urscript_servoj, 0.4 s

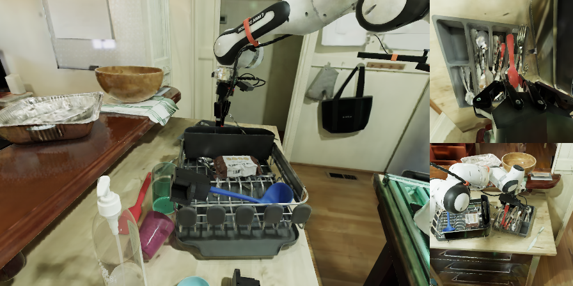R joints -9 45 -10 -78 21 119 -31, 705 -165 120, 1 20 -98, -6 98 20, 29. Camera 382 615 452, 36 -82 -45, -91 -42 4
servoj([-0.1573, 0.7772, -0.1799, -1.3661, 0.3729, 2.0730, -0.5485])
rq_move(166)

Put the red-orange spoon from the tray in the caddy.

servoj([-0.1629, 0.7890, -0.1825, -1.3237, 0.3439, 2.0183, -0.5165])
rq_move(255)
